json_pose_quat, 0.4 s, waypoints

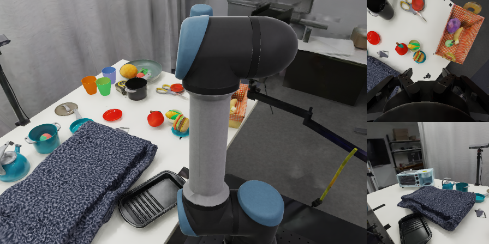R 401 -425 269, 4 -4 -100, -82 -57 -1, 85. Camera -49 472 892, 38 -67 -64, -87 -50 0
{"arm": {"position": [0.401, -0.425, 0.269], "rotation": [0.010, 0.885, -0.465, 0.028], "gripper": 0.085}}

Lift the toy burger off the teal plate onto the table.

{"arm": {"position": [0.411, -0.425, 0.235], "rotation": [-0.004, 0.760, -0.648, 0.040]}}
